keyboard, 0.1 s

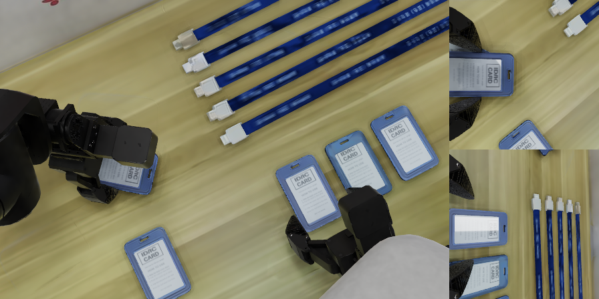R 143 976 123, -28 77 57, 90 0 44, 87. L -164 1006 182, 25 97 -5, -19 0 -98, 68. Camera 1020, 0 98 21, 100 0 0

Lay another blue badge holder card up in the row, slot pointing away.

R> a1 r6 w3 L> r3 x12
